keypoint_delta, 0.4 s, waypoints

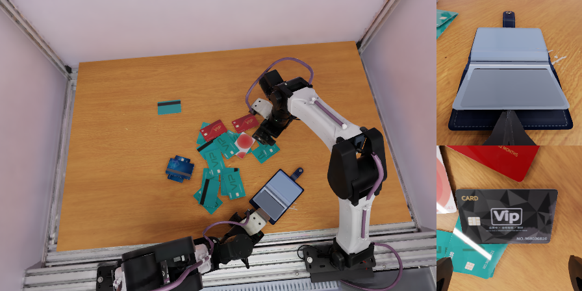R 170 820 352, 0 100 0, 63 0 78, 92. L 115 848 87, 65 43 63, 70 -1 -72, 0. Camera 864, -2 94 34, 100 2 0

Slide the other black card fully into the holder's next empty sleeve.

R500517496496500497503500503 L498508498498506499498506499
